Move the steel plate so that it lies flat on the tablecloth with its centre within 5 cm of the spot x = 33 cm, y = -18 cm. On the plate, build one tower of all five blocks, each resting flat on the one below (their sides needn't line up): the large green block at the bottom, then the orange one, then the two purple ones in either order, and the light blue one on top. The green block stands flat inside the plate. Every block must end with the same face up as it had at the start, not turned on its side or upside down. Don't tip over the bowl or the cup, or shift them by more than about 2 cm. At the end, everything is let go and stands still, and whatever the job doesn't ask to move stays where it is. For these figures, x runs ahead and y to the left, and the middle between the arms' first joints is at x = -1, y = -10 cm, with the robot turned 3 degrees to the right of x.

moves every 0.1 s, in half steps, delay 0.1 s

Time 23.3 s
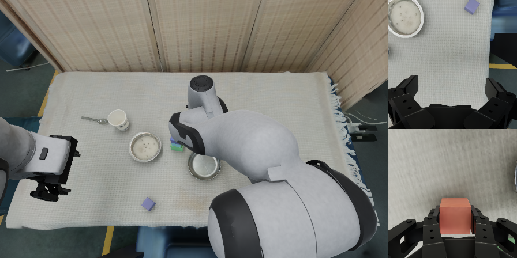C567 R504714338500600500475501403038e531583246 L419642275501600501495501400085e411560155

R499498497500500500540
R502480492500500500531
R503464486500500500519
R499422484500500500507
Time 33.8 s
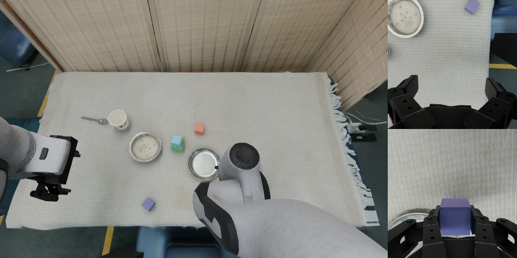C567 R527706280500600501482501402033e536555208 L419642275501600501495501400085e411560155

R518534482
R513534487
R511534487
R510532489
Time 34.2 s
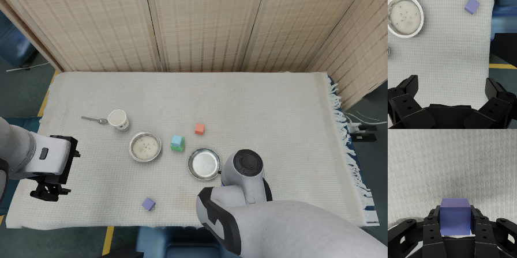C567 R529709278499600501481501402033e537556209 L419642275501600501495501400085e411560155

R510532489
R512530490
R512526490
R508520493
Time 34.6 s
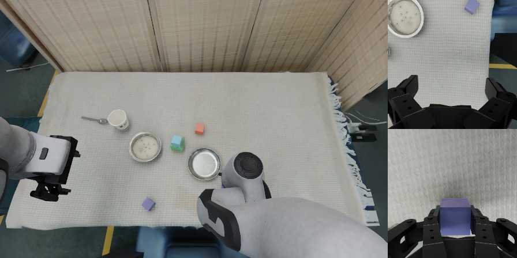C567 R530712277499600501481501402033e537557212 L419642275501600501495501400085e411560155

R507516495
R506512496
R506510496
R506510496
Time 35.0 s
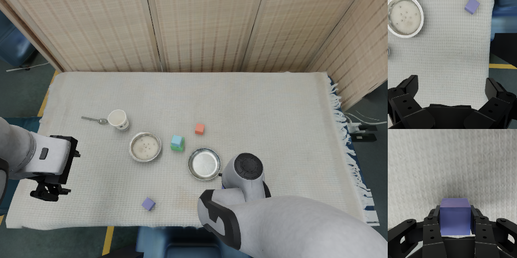C567 R530713276499600501481501402033e537557213 L419642275501600501495501400085e411560155

R504510496
R504508496
R501506498
hold
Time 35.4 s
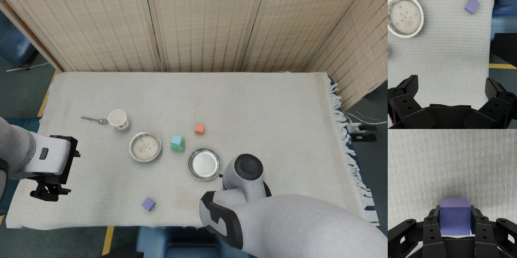C567 R531714276500600500483500401033e537558214 L419642275501600501495501400085e411560155

hold
R497498501
R497496501
R497498501
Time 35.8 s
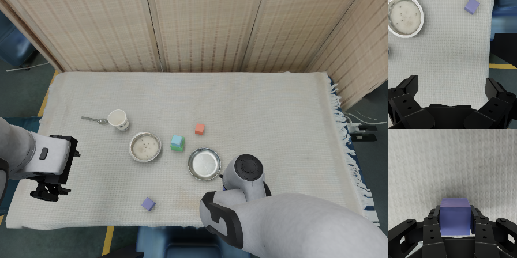C567 R531714276500600500483500401033e537558215 L419642275501600501495501400085e411560155

R497498501
R497498501
R497498501
R497498501
R497498501
R497496501500500500540
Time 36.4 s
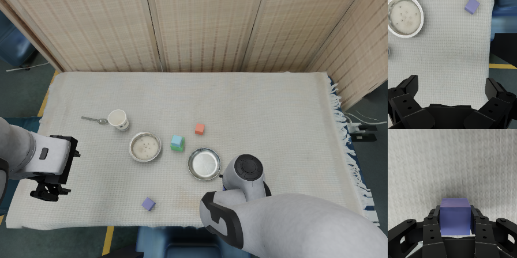C567 R531714276500600500482500402033e537558215 L419642275501600501495501400085e411560155

R497496501500500500540
R497496501500500500540
R499496502500500500540
R500482496500500500531
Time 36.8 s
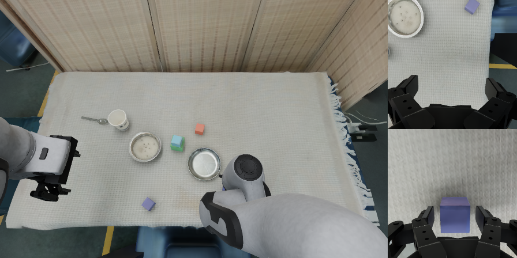C567 R531714276500600500482500402060e537558214 L419642275501600501495501400085e411560155

R501466489500500500519
R480444513498502499507
R460424532
R442424550
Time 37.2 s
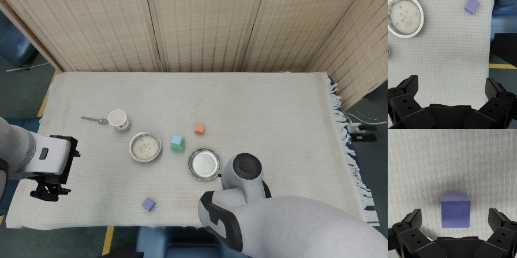C567 R530711277500600500483500402085e537557212 L419642275501600501495501400085e411560155

R430432561
R423446560499504502500
R442468541
R442476541496506503500
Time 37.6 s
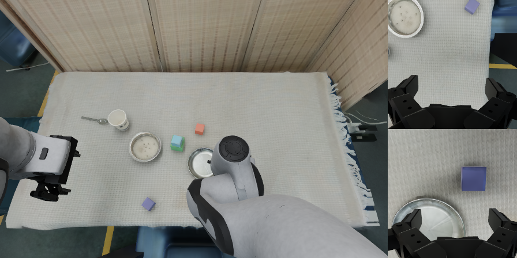C567 R519701287501600502482502402085e535555207 L419642275501600501495501400085e411560155

R441480542496506503500
R431478553495506502500
R441488542495504502500
R436492549494502504500
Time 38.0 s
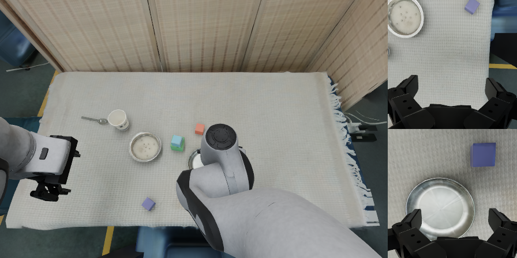C567 R512696293501600503479503402085e533556208 L419642275501600501495501400085e411560155

R434496552494502504500
R428494560495504502500
R440498549495502502500
R439498552493502501500
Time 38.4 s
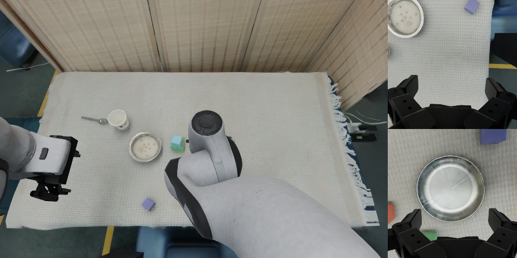C567 R504693299500600503478503402085e532557211 L419642275501600501495501400085e411560155

R438498554494502499500
R431494562494502499500
R441498551
R441500551
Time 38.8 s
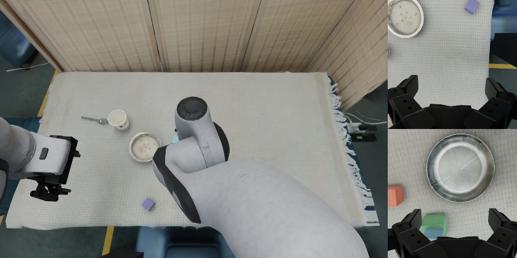C567 R496690306500600502477502403085e530559216 L419642275501600501495501400085e411560155

R447504549496502500500
R448504546
R452506543
R457506537
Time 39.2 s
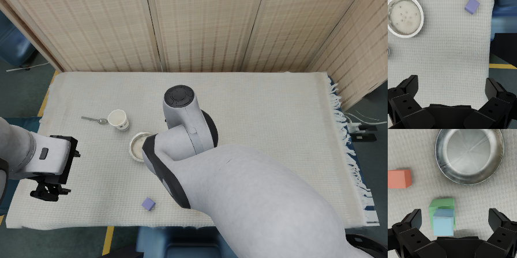C567 R489688313499600502475502403085e528561220 L419642275501600501495501400085e411560155

R464510532
R472512526
R476514522
R478514518
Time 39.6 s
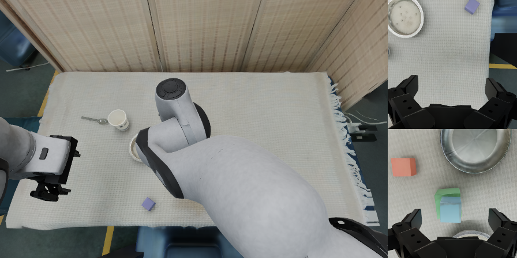C567 R484688317499600502475502403085e527564224 L419642275501600501495501400085e411560155

R479514516
R479514516
R480512514
R485512513
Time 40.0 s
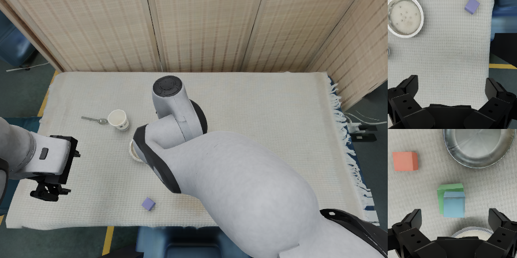C567 R482689319499600502475502403085e526565226 L419642275501600501495501400085e411560155

R489512508
R493510505
R494510504
R495510502
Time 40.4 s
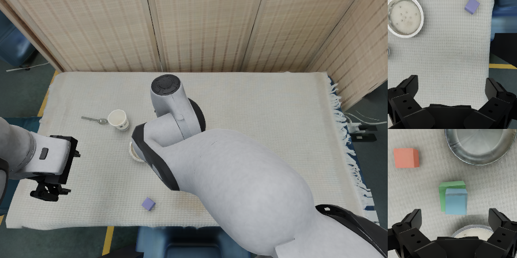C567 R481689320499600502475502403085e526566227 L419642275501600501495501400085e411560155

R495510502
R494508504
R496506504
R498504504
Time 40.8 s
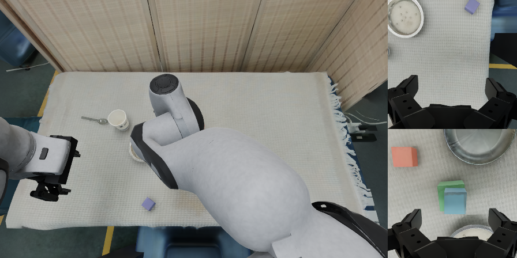C567 R480690320499600500476500403085e525566228 L419642275501600501495501400085e411560155

hold
R504500500
R504498500
R503496499
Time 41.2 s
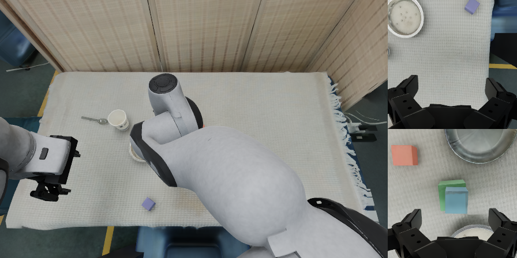C567 R480690321500600500476500403085e525567229 L419642275501600501495501400085e411560155

R501496498
R501496498
R502498496
R502498496
R502498496
R502508501500502500500
R501520503
R501536503500504500500
R500548500
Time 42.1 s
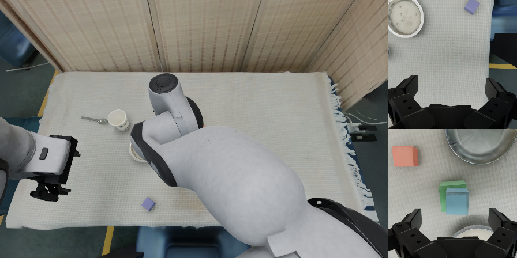C567 R480691321500600500475500403085e525567229 L419642275501600501495501400085e411560155

R497552501
R496550503
R496538503
R497530501
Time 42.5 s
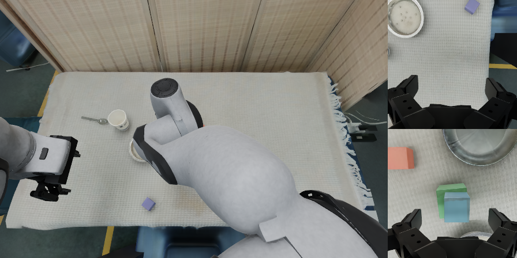C567 R481696320501600499474499403085e524569231 L419642275501600501495501400085e411560155

R497524501
R498524499
R499526497
R501530494
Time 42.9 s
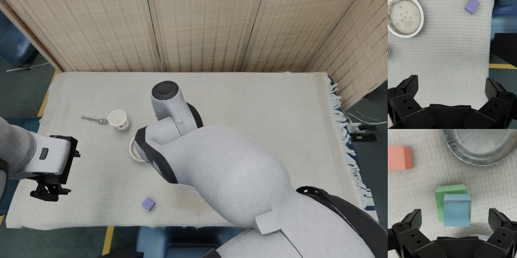C567 R481699320501600499474499403085e524570233 L419642275501600501495501400085e411560155

R501528494
R500522496
R499516497
R498512499
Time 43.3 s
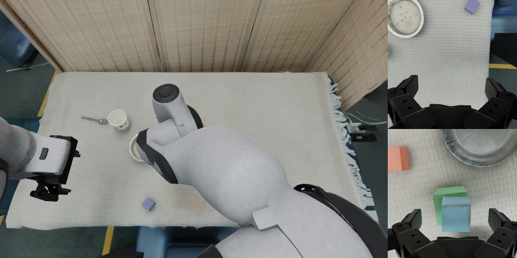C567 R481701320501600499474499403085e523571233 L419642275501600501495501400085e411560155

R498510499
R498510499
R499510497
R501508498
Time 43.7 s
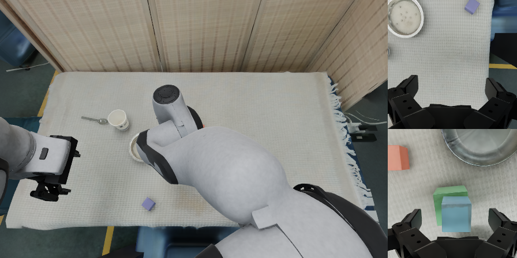C567 R481702320500600500474500403085e523571234 L419642275501600501495501400085e411560155

R501504498
hold
hold
hold
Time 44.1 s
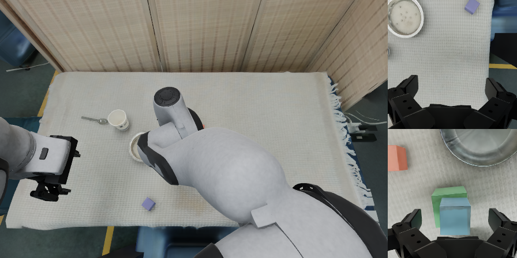C567 R481703319500600500474500403085e523571234 L419642275501600501495501400085e411560155

R500498500500500500460
R500496500500500500460
R500496500500500500460
R500496500500500500460
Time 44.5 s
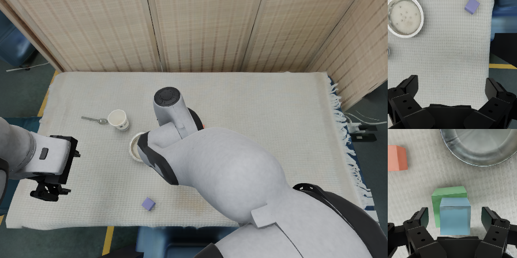C567 R481703319500600500474500403053e523571234 L419642275501600501495501400085e411560155

R500496500500500500460
R500496500500500500460
R500496500500500500467
R500496500500500500467
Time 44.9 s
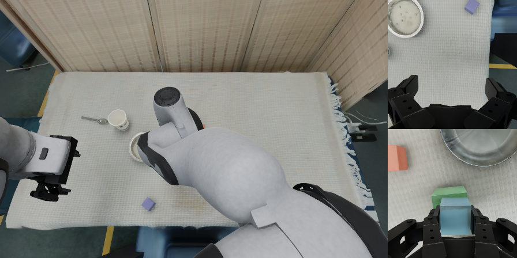C567 R481703319500600500474500403033e523571234 L419642275501600501495501400085e411560155

R502482496500500500467
R504468491
R507448517
R509434540
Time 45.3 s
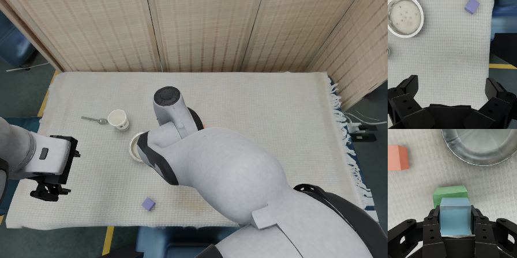C567 R481702320500600501474501403033e524571233 L419642275501600501495501400085e411560155

R515450565
R518474585
R520500595
R518534598495496502490
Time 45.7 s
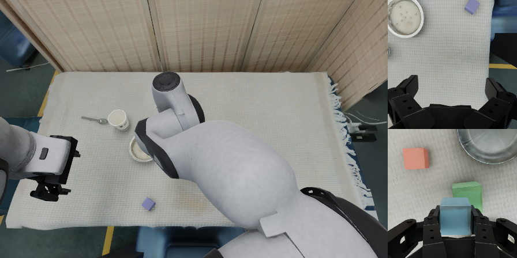C567 R483692329501600503472503404033e524572234 L419642275501600501495501400085e411560155

R515556601493496501490
R513568600493496501490
R509576589495494502490
R508574575495494502490
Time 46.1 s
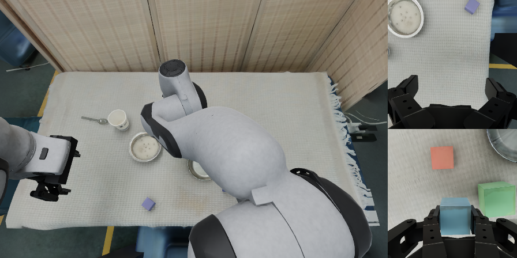C567 R486698340501600502471502404033e524578241 L419642275501600501495501400085e411560155

R504566560495494502490
R503556548495494502490
R503544539496494503490
R504528529496494503490
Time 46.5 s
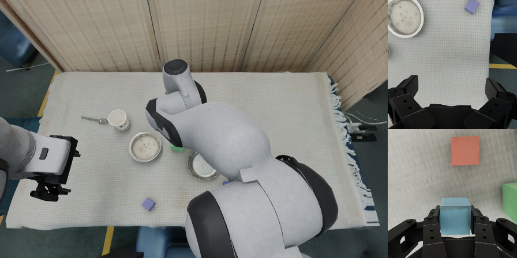C567 R486707348501600501471501404033e522588248 L419642275501600501495501400085e411560155

R504524520496494503490
R505522513496494503490
R505524509497494501490
R505526507497494501490
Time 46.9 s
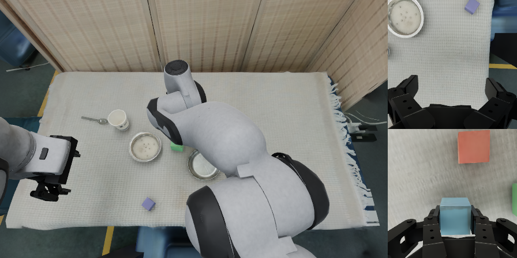C567 R486710349501600501471501404033e522591250 L419642275501600501495501400085e411560155

R505528507497494501490
R505530507498494504490
R504526511498494504490
R503520513498494504490
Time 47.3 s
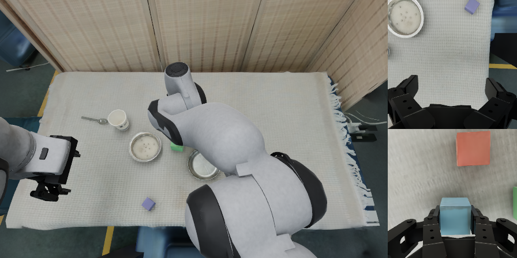C567 R487712349502600500471501404033e522592251 L419642275501600501495501400085e411560155

R501514512499494502490
R501510512501494503490
R501510512501494503490
R501510512500494504490
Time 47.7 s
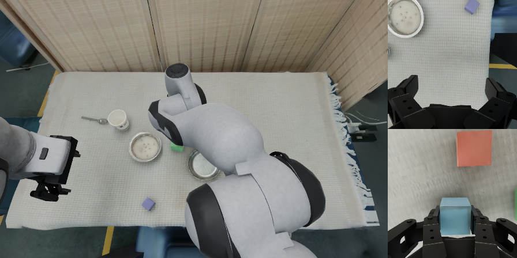C567 R487713349502600500471501404033e522593251 L419642275501600501495501400085e411560155

R502510510
R500508509
R497504505
R495502502
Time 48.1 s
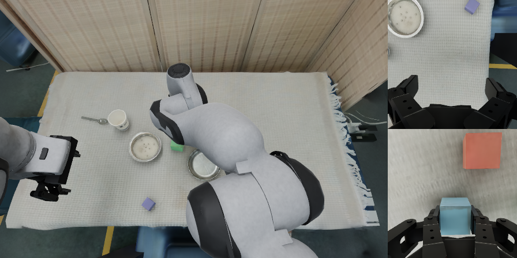C567 R488715350501600500474501404033e522594252 L419642275501600501495501400085e411560155

R492498498
R491496496
R494496495
R497498496
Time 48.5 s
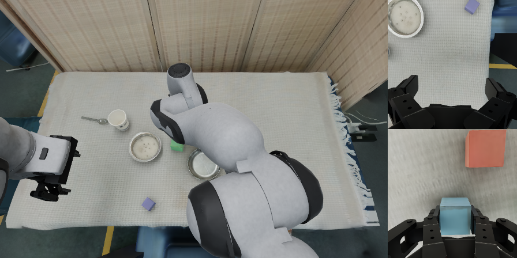C567 R487715351500600500474501403033e523594253 L419642275501600501495501400085e411560155

R500498496
R502498496
R502498496
R500498496
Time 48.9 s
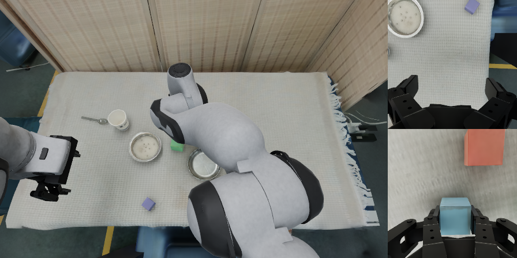C567 R487715351500600500474500404033e523594253 L419642275501600501495501400085e411560155

R500498496
R500498496
R502498496499500497540
R502498496499500497540
R502498496499500497540
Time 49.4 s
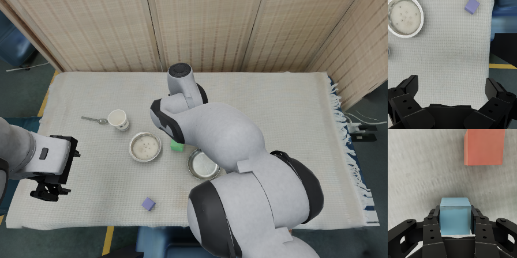C567 R487715351499600500474500404037e523594253 L419642275501600501495501400085e411560155

R502498496499500497540
R503482490499500497531
R504466487499500497519
R515432474
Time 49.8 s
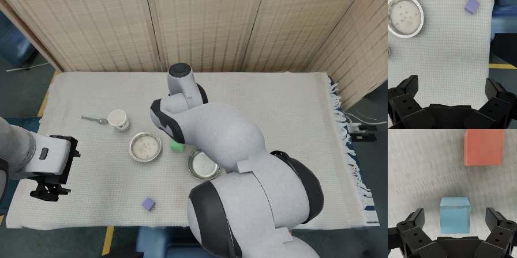C567 R487715351500600500474500404081e523594252 L419642275501600501495501400085e411560155

R525402459499500497496
R541408435498500499477
R557424416498500499477
R567448404498500499483
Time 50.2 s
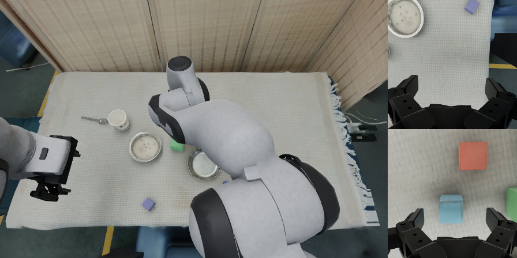C567 R490702347500600500474500403064e525585247 L419642275501600501495501400085e411560155

R556472418
R551486418501500503483
R550494417501500503483
R554498413503500504484
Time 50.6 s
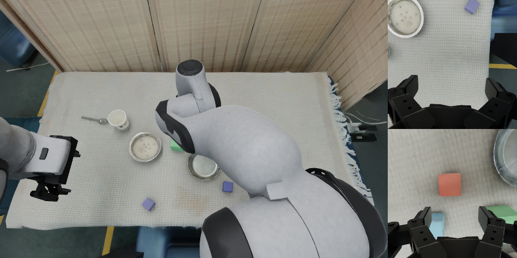C567 R498699336501600499474499403046e528576240 L419642275501600501495501400085e411560155

R544496428
R546496429504500502491
R542496434504500502491
R540500437504500502492
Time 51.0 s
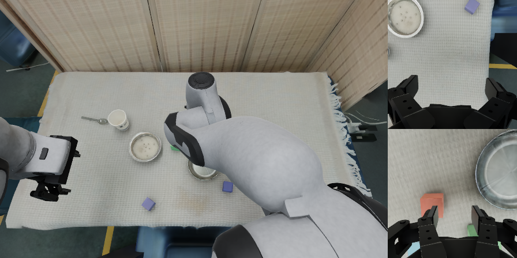C567 R505701327501600499474499403036e531570234 L419642275501600501495501400085e411560155

R535500442
R531500451
R524500461
R520500469
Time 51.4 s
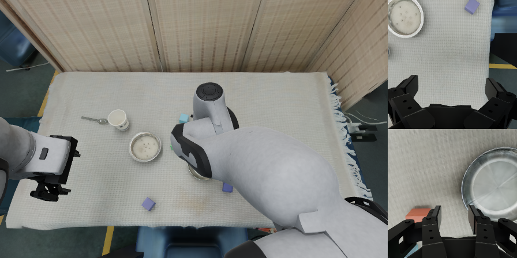C567 R509702320501600499474499403036e532568231 L419642275501600501495501400085e411560155

R514502476
R512502479
R514502480
R514502480
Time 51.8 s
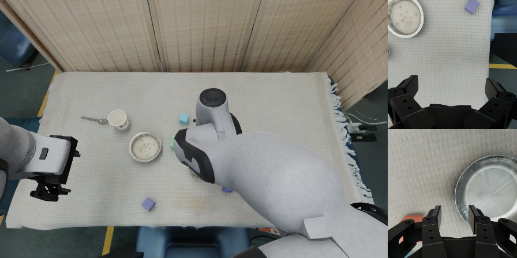C567 R511703317501600499474499403036e533567230 L419642275501600501495501400085e411560155

R513500482
R511496487
R509494491
R507492495
